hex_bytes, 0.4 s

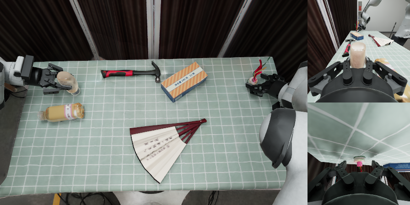R 464 867 481, -42 59 69, -86 0 -52, 85. L -360 794 433, 93 38 2, 2 0 -100, 43. Camera 890, 0 92 39, 100 0 0

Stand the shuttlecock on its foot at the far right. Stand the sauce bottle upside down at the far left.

80280F5AE80380D802001800800800800800800F49
